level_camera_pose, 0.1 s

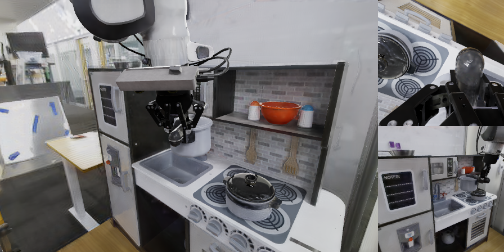R -25 153 420, 8 98 19, -96 3 28, 30. Camera 360, 0 29 96, 100 1 0
R494538355508598519404503528030

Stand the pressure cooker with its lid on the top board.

R484516360507598519406500535000
